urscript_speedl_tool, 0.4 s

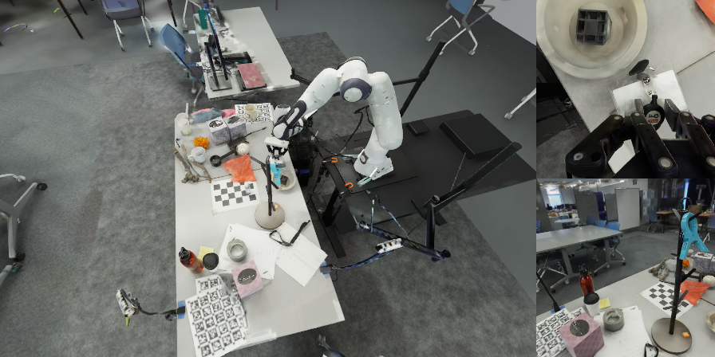R 51 1219 973, -8 97 -25, -96 0 29, 31. Camera 1298, 0 83 55, 100 0 0

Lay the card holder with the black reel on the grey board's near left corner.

speedl(in_tool([-0.077, 0.066, -0.004, -0.05, 0.04, 0.19]), a=5)
rq_move(255)
